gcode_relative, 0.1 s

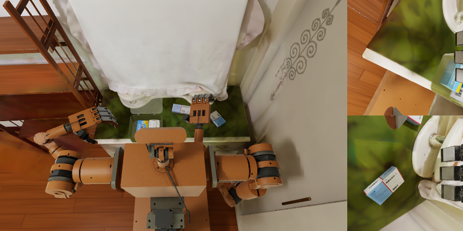R 457 -205 115, 12 -23 -97, -49 83 -26, 84, tips -130 -42 141, -188 -137 128, -165 -167 125, -139 -192 113. L 300 427 151, -21 9 -97, 94 -25 -23, 115, tips -132 40 142, -207 171 112, -182 200 111, -151 224 101. Camera -197 -43 1270, 48 1 -87, -2 -100 -2

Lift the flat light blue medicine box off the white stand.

T1 G91 G1 X-2.4 Y-23.1 Z-6.1 A0.8 B0.7 C-4.9 S83.5
T2 G91 G1 X0.0 Y0.0 Z0.0 A0.0 B0.0 C0.0 S113.7
